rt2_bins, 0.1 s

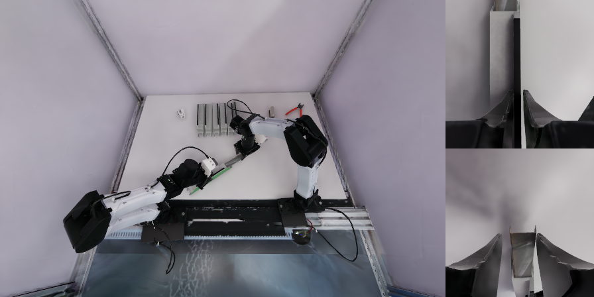R 270 -72 38, 3 -6 -100, -87 -49 0, 37. L 154 93 55, 40 -68 -62, -86 -51 0, 7. Camera -145 29 852, 49 -1 -87, -7 -100 -3

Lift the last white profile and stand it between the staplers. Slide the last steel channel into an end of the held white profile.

0 133 119 127 132 131 128 152 128 128 128 128 128 128 255
